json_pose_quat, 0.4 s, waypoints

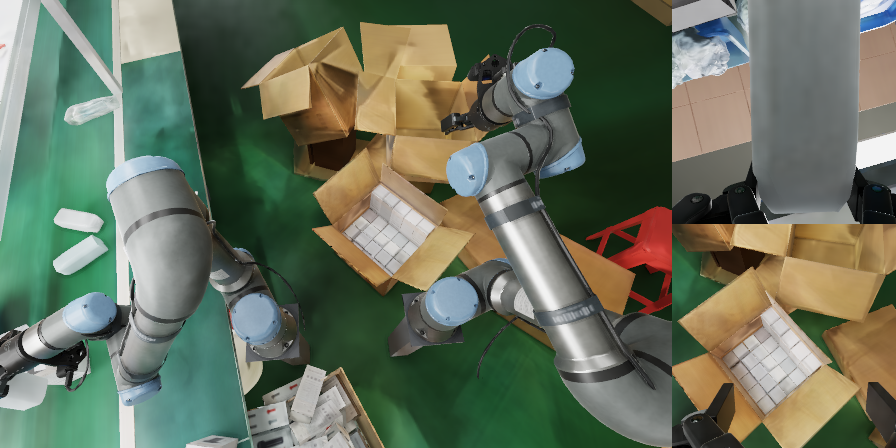R 372 -310 423, 48 -1 -88, 1 -100 2, 88. L -98 805 308, -34 90 -27, -93 -27 25, 54. Camera -179 44 1029, 46 -2 -89, -9 -100 -2
{"right": {"position": [0.372, -0.310, 0.423], "rotation": [0.006, 0.969, 0.007, 0.247], "gripper": 0.088}, "left": {"position": [-0.098, 0.805, 0.308], "rotation": [0.275, -0.591, 0.536, 0.536], "gripper": 0.054}}

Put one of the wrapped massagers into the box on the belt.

{"left": {"position": [-0.053, 0.839, 0.304], "rotation": [0.357, -0.630, 0.436, 0.535], "gripper": 0.013}}
